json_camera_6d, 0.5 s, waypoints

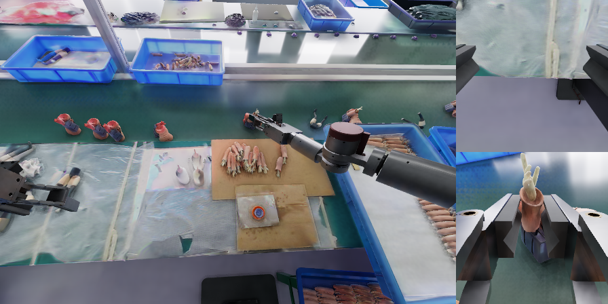R 106 -136 723, -46 -47 75, 87 -9 48, 17. L -370 122 392, -2 50 86, 100 -6 6, 82. Camera 563, 4 -53 -85
{"right": {"position": [0.106, -0.136, 0.723], "rotation": [0.153, -0.879, -0.452, 0.873, -0.093, 0.478], "gripper": 0.017}, "left": {"position": [-0.370, 0.122, 0.392], "rotation": [-0.081, -0.861, 0.502, 0.996, -0.059, 0.059], "gripper": 0.082}}

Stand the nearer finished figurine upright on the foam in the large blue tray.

{"right": {"position": [0.122, -0.138, 0.676], "rotation": [0.153, -0.879, -0.451, 0.873, -0.093, 0.478], "gripper": 0.000}, "left": {"position": [-0.370, 0.122, 0.392], "rotation": [-0.081, -0.861, 0.502, 0.997, -0.059, 0.059], "gripper": 0.082}}
